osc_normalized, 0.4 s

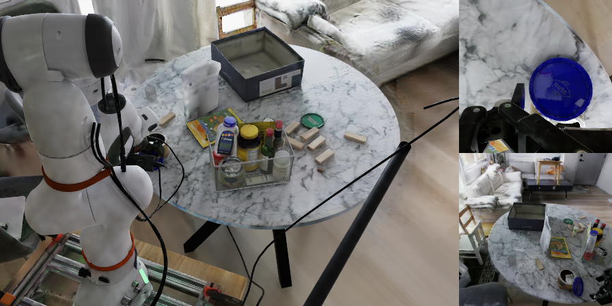R 357 118 94, 34 9 -94, -23 97 1, 85. Camera -408 -471 1058, 65 25 -71, 36 -93 -1

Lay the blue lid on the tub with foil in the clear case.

[-0.001, 0.005, -0.009, 0.000, 0.000, 0.000, -1.00]
